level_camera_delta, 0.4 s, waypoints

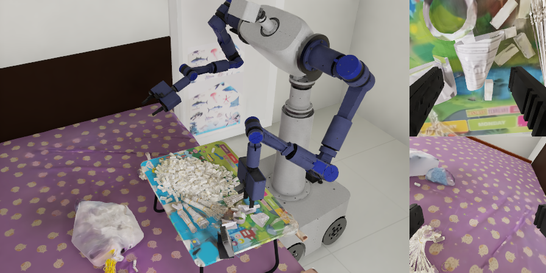R -279 1124 1899, -77 37 -53, -63 -28 72, 82. L 162 1111 1207, -3 100 -2, -31 1 95, 47. Camera 1452, 0 56 83, 100 0 0

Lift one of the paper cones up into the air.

R500500500500500500500 L499501503502501497500
